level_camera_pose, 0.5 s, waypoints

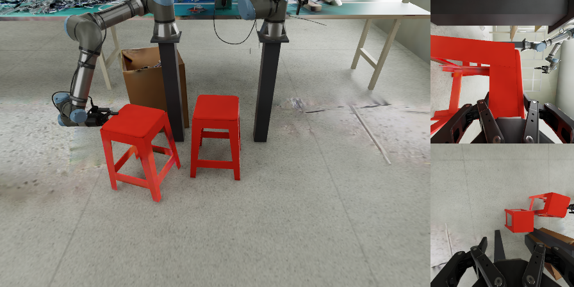R 300 334 1252, -10 99 -5, -99 -10 6, 88. L -538 875 1252, 100 -1 3, -1 -100 1, 71. Camera 553, 0 64 76, 100 1 0
R575584563490599495401490506088 L365719563600499503499400501071

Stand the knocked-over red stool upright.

L366720563600498502498400501031
